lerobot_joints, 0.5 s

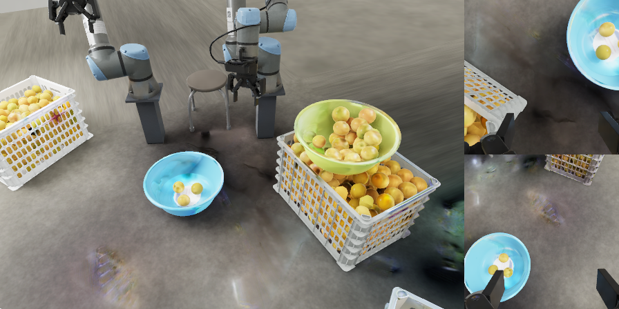R joints -72 -53 -111 -77 82 16, 371 -363 740, 51 2 -86, 0 -100 -2, 88. L joints -87 -73 -133 -49 86 32, 393 172 466, 24 -6 -97, -51 -86 -7, 81. Camera 1393 104 1114, -74 1 -67, 4 100 -3
{"right_j1.pos": -71.6, "right_j2.pos": -52.8, "right_j3.pos": -110.8, "right_j4.pos": -76.7, "right_j5.pos": 81.8, "right_j6.pos": 15.9, "right_grip.pos": 100, "left_j1.pos": -87.4, "left_j2.pos": -73.3, "left_j3.pos": -133.5, "left_j4.pos": -49.5, "left_j5.pos": 86.3, "left_j6.pos": 32.2, "left_grip.pos": 92}

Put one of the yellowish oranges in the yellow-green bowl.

{"right_j1.pos": -71.6, "right_j2.pos": -52.8, "right_j3.pos": -110.8, "right_j4.pos": -76.7, "right_j5.pos": 81.8, "right_j6.pos": 15.9, "right_grip.pos": 100, "left_j1.pos": -103.1, "left_j2.pos": -98.3, "left_j3.pos": -130.9, "left_j4.pos": -34.4, "left_j5.pos": 89.4, "left_j6.pos": 32.3, "left_grip.pos": 92}
